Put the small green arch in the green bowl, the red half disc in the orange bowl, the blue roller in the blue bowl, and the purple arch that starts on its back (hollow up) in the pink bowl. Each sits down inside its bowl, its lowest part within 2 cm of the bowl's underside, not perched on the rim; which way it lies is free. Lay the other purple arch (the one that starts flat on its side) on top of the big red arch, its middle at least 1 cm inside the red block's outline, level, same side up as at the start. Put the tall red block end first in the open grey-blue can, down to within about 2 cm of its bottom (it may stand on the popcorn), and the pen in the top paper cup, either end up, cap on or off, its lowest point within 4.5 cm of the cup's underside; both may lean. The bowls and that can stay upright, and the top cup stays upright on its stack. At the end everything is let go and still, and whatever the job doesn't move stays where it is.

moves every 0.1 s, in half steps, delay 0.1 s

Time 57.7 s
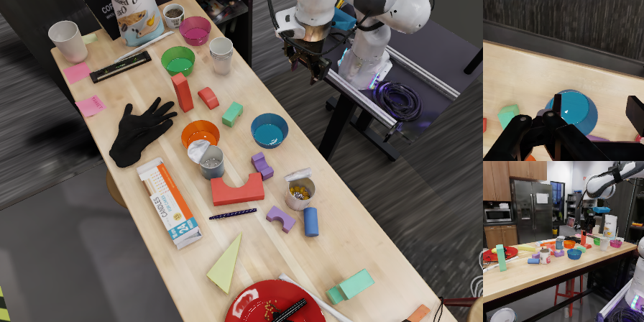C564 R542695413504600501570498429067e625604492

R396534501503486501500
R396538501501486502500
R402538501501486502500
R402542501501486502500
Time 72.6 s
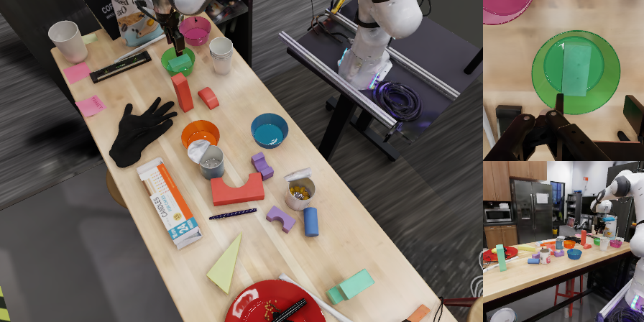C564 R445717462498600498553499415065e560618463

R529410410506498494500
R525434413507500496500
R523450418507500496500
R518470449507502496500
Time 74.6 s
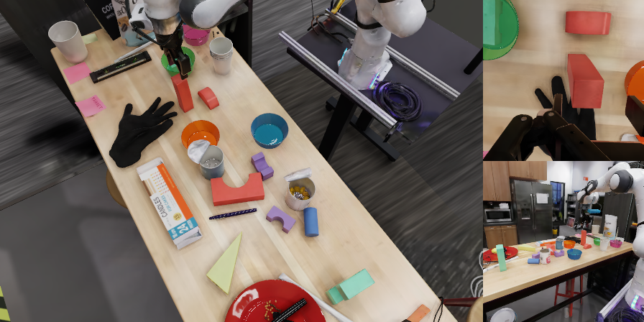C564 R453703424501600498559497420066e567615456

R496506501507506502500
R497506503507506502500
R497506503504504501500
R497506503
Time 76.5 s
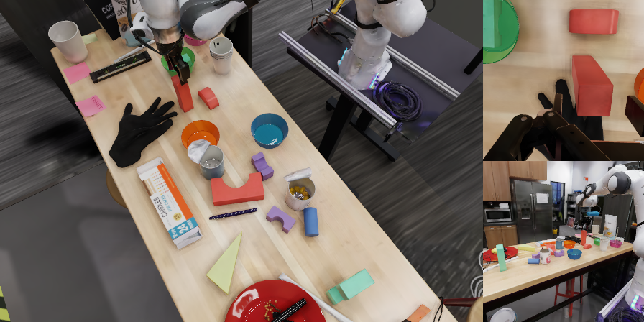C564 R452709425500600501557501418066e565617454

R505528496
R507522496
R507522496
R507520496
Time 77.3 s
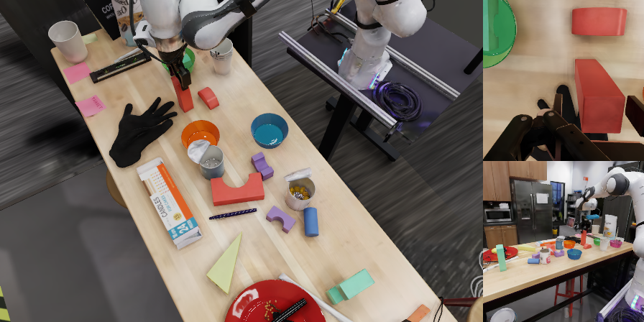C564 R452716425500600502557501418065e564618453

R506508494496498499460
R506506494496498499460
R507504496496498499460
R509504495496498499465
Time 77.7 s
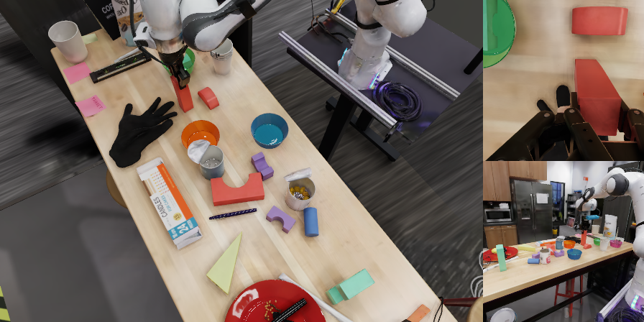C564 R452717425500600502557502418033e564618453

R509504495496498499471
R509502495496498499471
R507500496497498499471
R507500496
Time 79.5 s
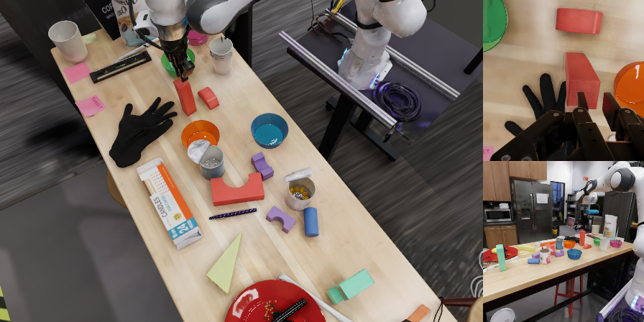C564 R457701418500600497565497424019e569614456

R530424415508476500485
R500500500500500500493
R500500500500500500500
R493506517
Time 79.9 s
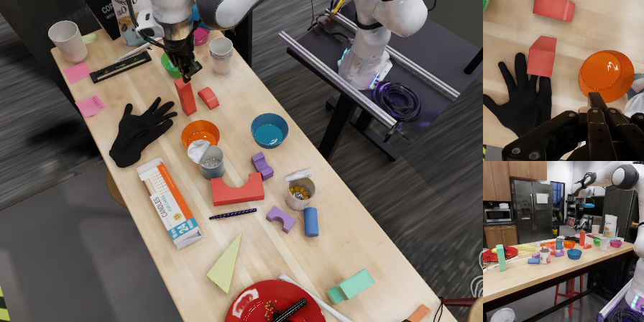C564 R463691407501600496572497431000e573612455

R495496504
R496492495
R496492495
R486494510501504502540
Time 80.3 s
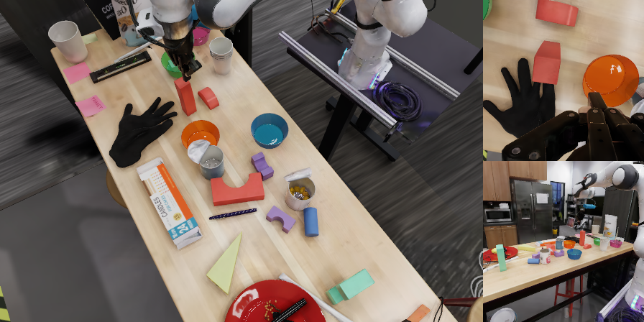C564 R462693409501600496571496430000e572612455

R477496528503510503540
R466506546505516503540
R459514557505518503540
R456520555505520503540
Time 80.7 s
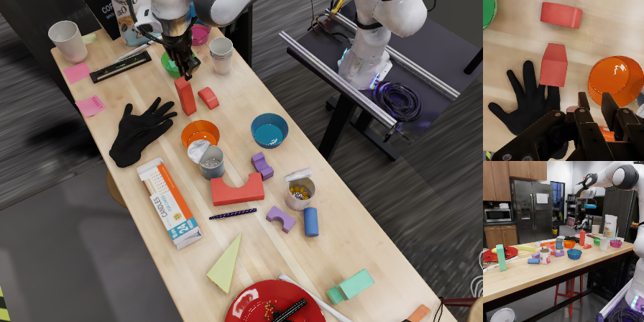C564 R461692413501600496570497428024e572612456

R466520538505516503537
R473528521505514503529
R480532508505514503520
R482534503505512503511
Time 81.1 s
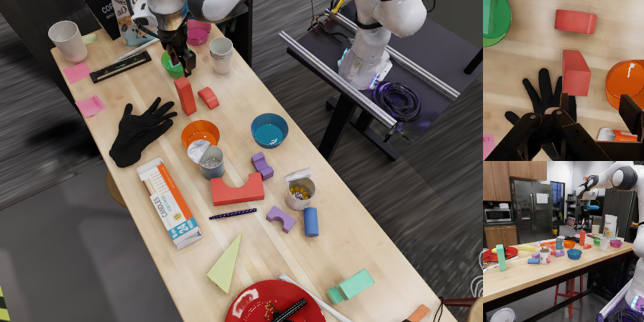C564 R457695419500600497566498425059e571613457

R484532503505512503500
R485528505505512503500
R485524505505510503500
R485522507505510503500
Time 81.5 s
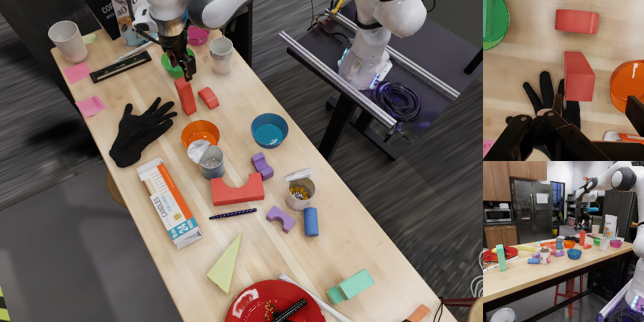C564 R457699419500600498564498423067e570613456

R483522507505510503500
R483518507505510503500
R485512505505508503500
R485508505505508503500
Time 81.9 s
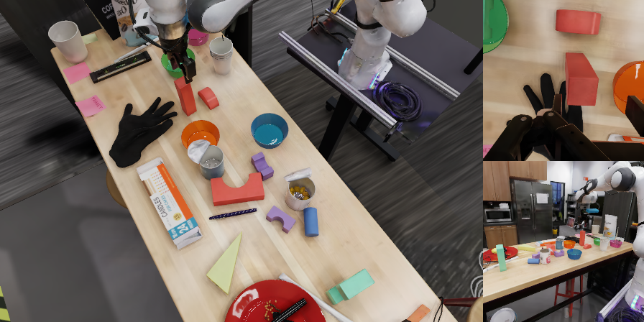C564 R457702420500600498563498422067e569614456

R486504502505508503500
R486504502505508503500
R486504502505506503500
R486504502504504501500
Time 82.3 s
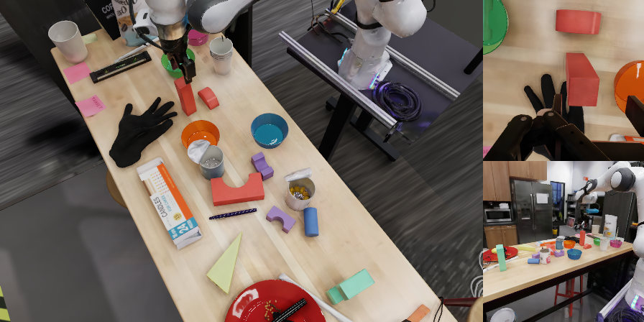C564 R456702420500600498562499421067e569614456

R488502502
R490500501
R494498500
R498496501
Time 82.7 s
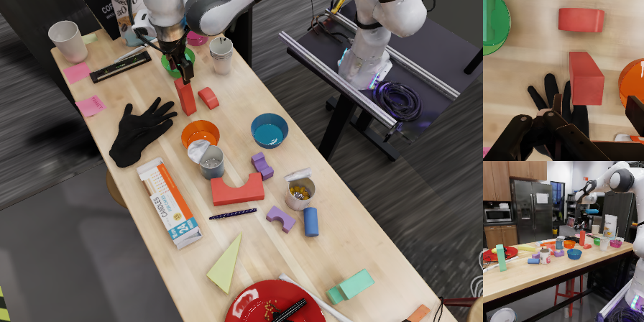C564 R455703420499600500560500420067e568615455

hold
R503496503
R505498503
R507500502
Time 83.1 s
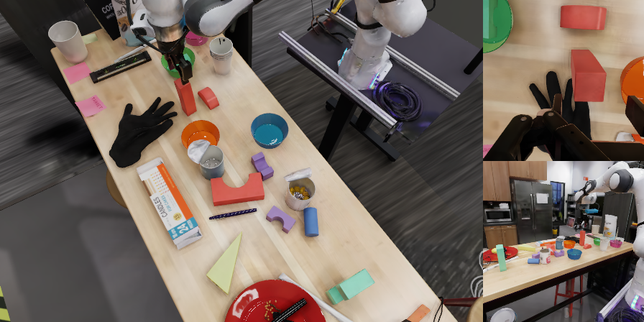C564 R454703420499600500560501420067e568615455

R504500501
hold
hold
hold
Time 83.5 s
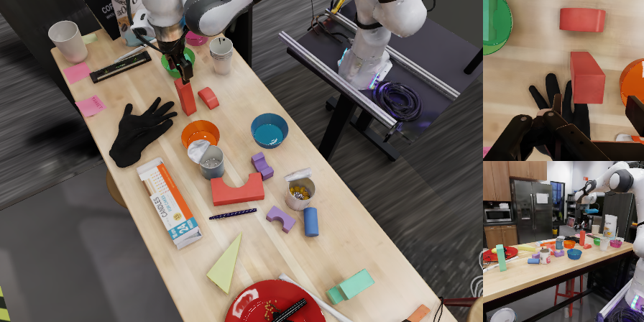C564 R455703420500600500560501420067e568615455

hold
R503522503
R506540505
R506542505
R503548503
R500546500
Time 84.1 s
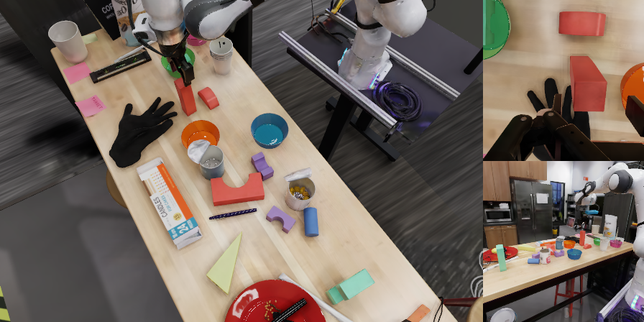C564 R456706421502600501560500420066e567616454

R499542498495498504500
R499536498495498504500
R501530496495498504500
R501526496495498504500
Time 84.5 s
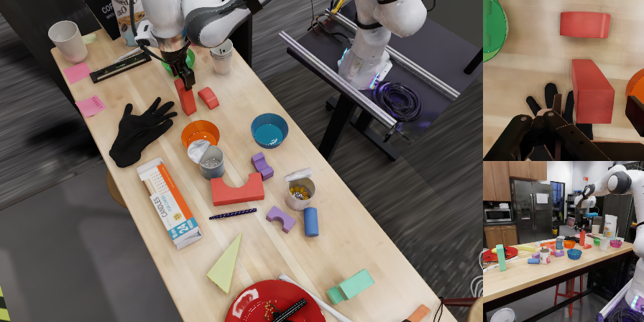C564 R456712421502600502560501420066e566617453

R501526496495498504500
R500524494495498504500
R500524494495498504500
R500524494493498504500
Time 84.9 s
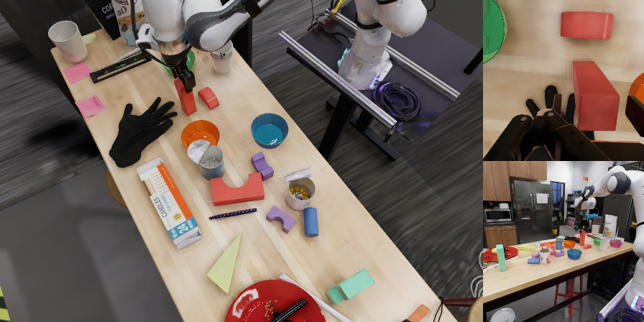C564 R455714422502600503560501420066e565617453

R502518493493498504460
R502514493493498504460
R501508491492496502460
R501506491492496502460
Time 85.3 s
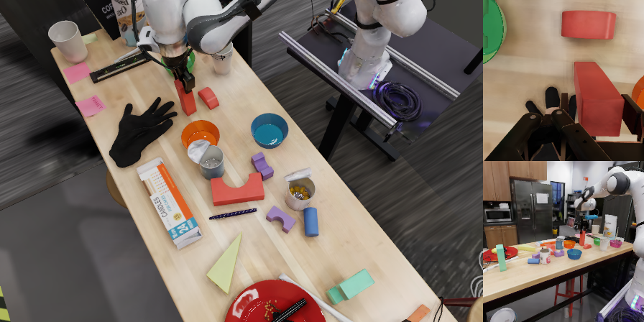C564 R455716422501600503560501420050e565617453

R501506491492496502460
R501506491492496502464
R504506492494498502471
R505504496496498501471
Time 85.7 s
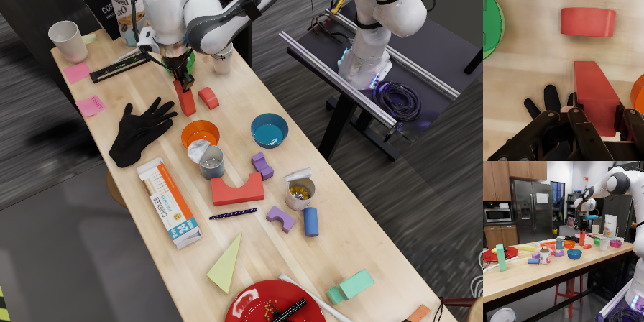C564 R455717421500600501561501421030e565617453

R506502498496500501471
R506502498
R506502498
R506502498
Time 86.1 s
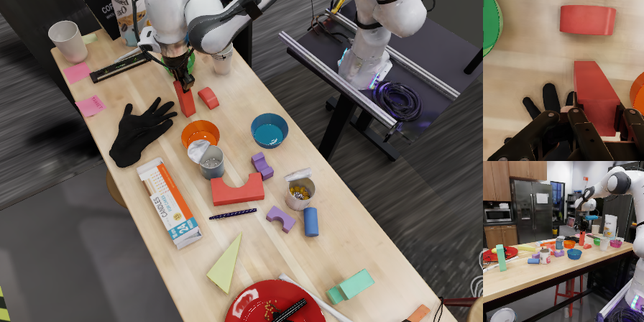C564 R455717421499600500561500421030e565617453

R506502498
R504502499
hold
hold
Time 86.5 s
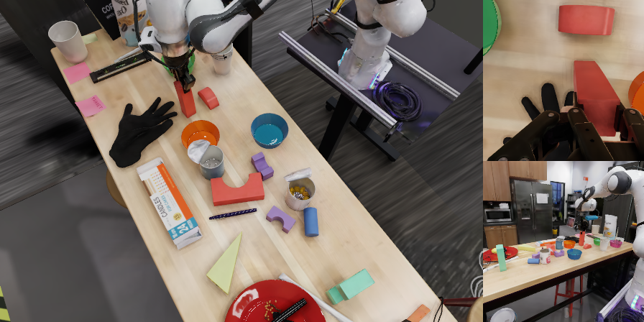C564 R455717421499600499561500421030e566616454

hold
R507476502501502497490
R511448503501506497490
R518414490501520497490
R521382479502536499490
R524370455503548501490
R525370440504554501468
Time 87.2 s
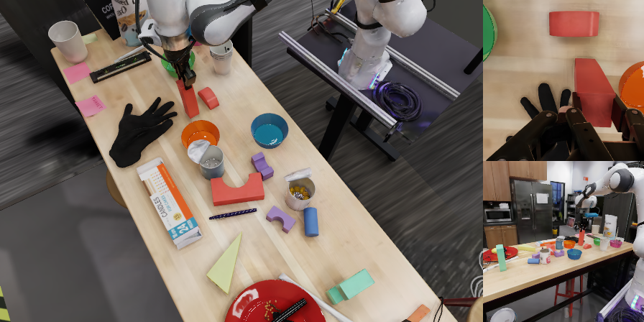C564 R458708418501600498554498416029e569614455

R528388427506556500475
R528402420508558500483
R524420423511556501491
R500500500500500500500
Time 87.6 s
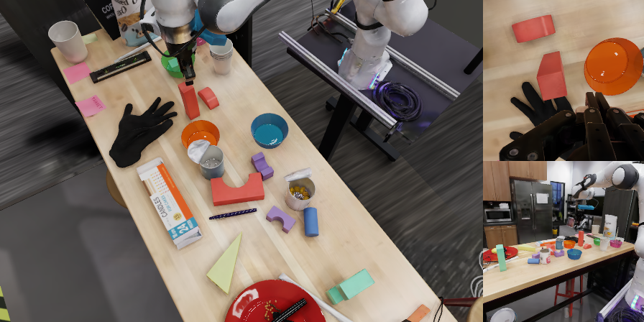C564 R464693405501600496530495405002e573612455

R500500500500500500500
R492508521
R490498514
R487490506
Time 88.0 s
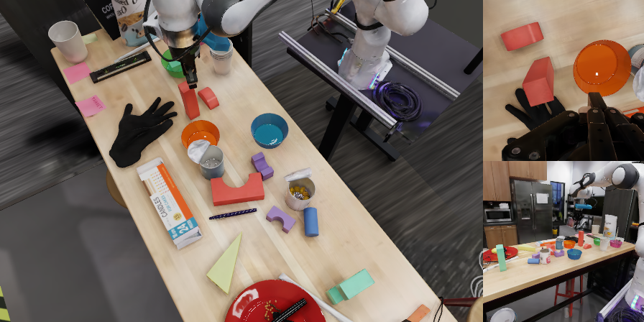C564 R467693403503600496527495404000e574612454

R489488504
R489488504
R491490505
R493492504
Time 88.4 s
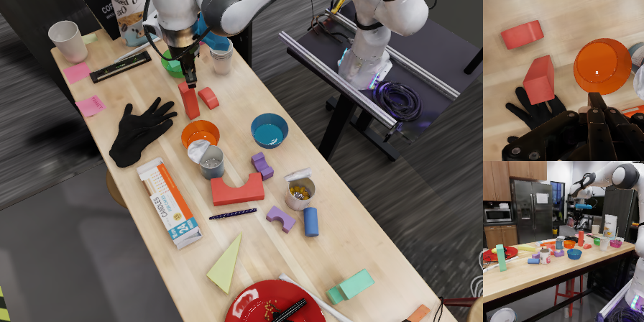C564 R466693403502600495527495404000e574612454

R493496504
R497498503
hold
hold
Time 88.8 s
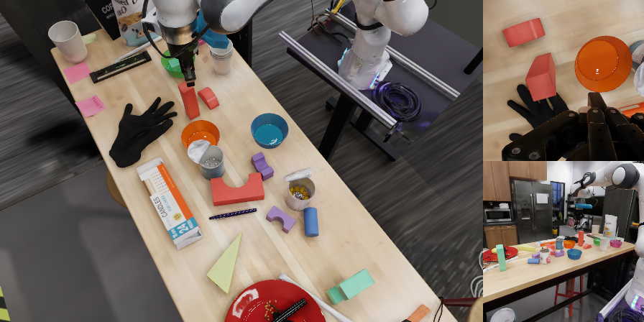C564 R465692403501600495527495404000e574612454

hold
R491504518504490499540
R482506537504482501540
R472516557506472500540
R468524566508470500540
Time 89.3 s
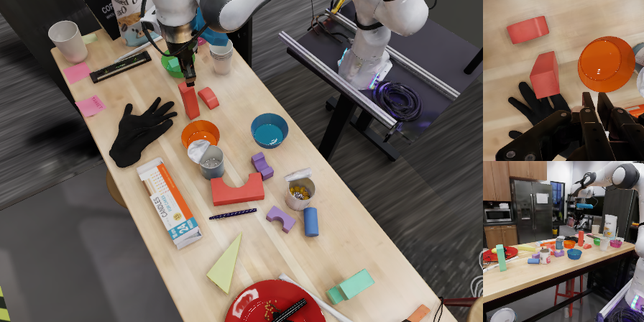C564 R464692406501600495532495406016e574612454

R468530564508470500540
R477524541506480500537
R484530524506484500529
R489532512504486501520
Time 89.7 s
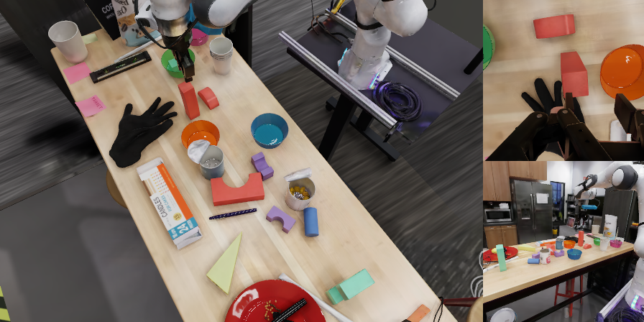C564 R460695415501600498544498410050e572612455

R490536507504488501512
R490536507503490501500
R492534509503492501500
R494532508503492503500
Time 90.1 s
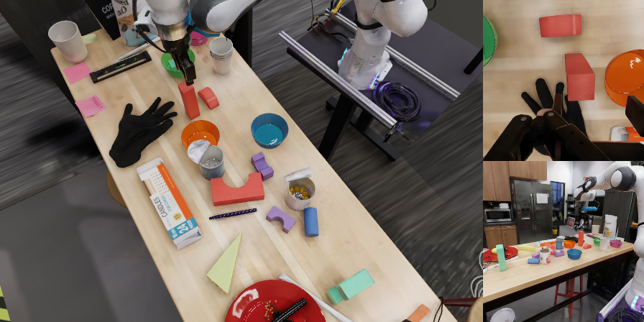C564 R460698415502600500550499413066e570613455

R496528508503492503500
R496528508501492502500
R498526507501494502500
R497520505
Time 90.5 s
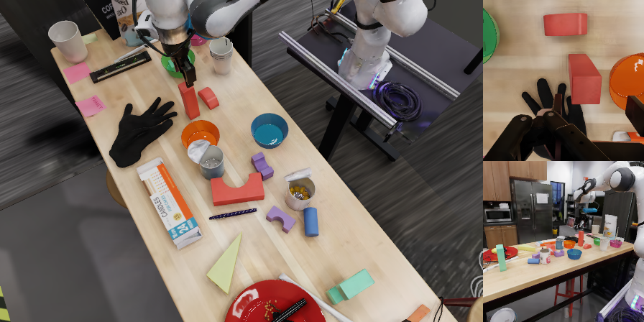C564 R459701416501600501553500415066e570614454

R499516504
R499512503
R501510502
R501510502
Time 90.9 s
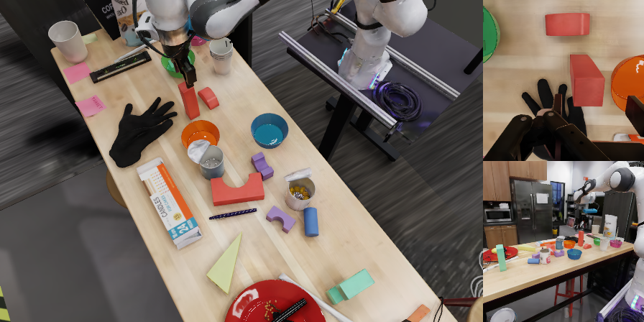C564 R459702417501600501554500416066e570614454

R501510502
R501508502
R501504502
hold
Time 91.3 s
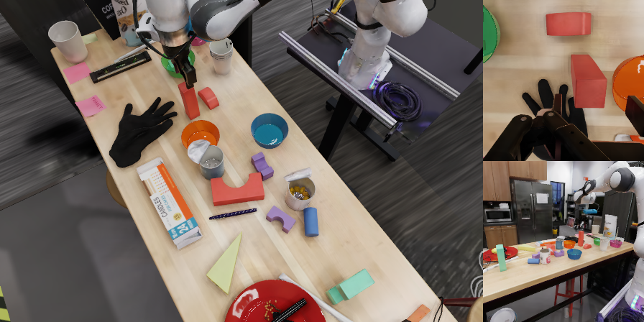C564 R458704417501600501554500416066e570614454

hold
hold
hold
hold
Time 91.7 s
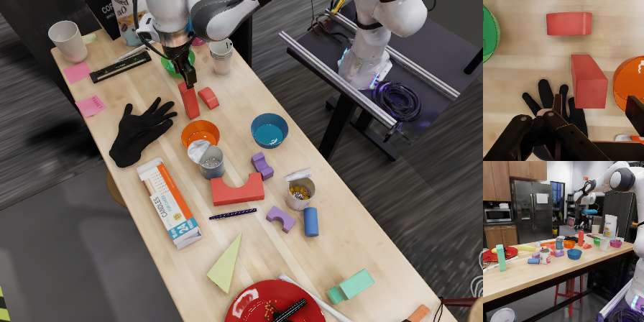C564 R458704417500600501554500416066e569614454

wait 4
R504514499500498500500
R506532498
R504546499
R504550499
R500546500
R496538499
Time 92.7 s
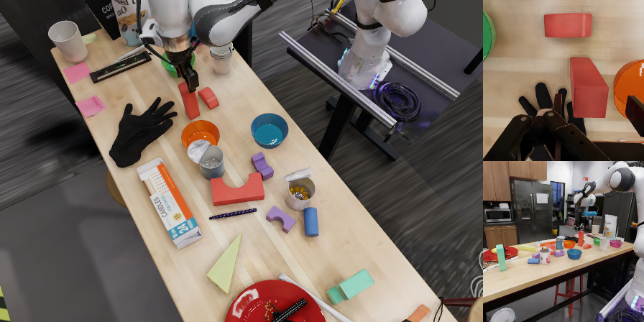C564 R459709417500600501554500416066e569614454

R494534500
R493530498
R493530498
R493528498
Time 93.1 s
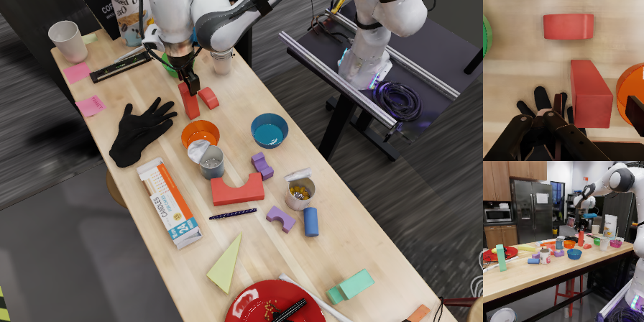C564 R460712417500600501555501416066e569614454

R493526498
R492526496
R494522495497498499460
R494516495497498499460
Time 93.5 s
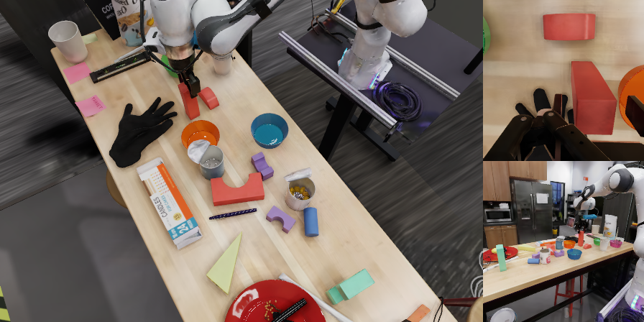C564 R460715417500600501555501416065e568615454

R494512495497498499460
R494510495497500499460
R494510495497500499460
R494510495497500499464
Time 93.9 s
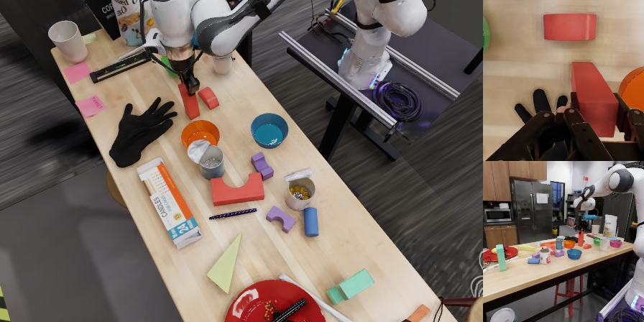C564 R460715417500600501556501417033e568615454

R494510495497500499471
R494508495498502501471
R494506495498502501471
R496504495
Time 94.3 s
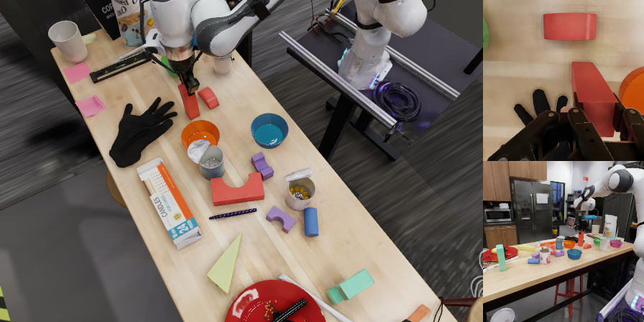C564 R459716417500600501556500417030e568615453

R496506495
R497506497
R497506497
R497504497
R497504499
R499504498
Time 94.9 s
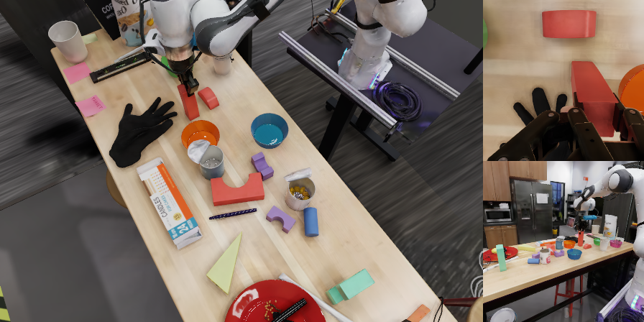C564 R459716417500600500555500417030e568615453

R500504500
R500504500
R500504500
R500504500
R500504500
R500504500
R503504501
R503504501
R503504501
R503504501
R508478504
R512452505
R516408504
R520368504
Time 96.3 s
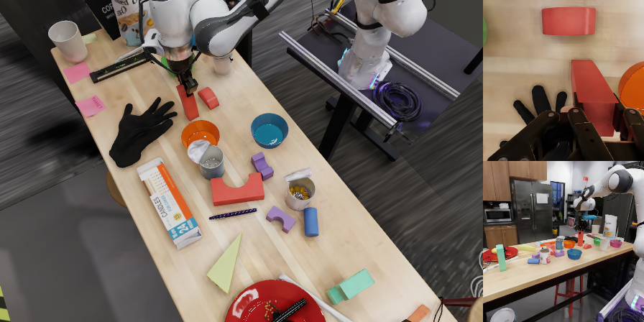C564 R458715416499600499555500417030e568615453

R531346480501496497490
R543340455504492499490
R548366439504484499490
R550396430506480500490
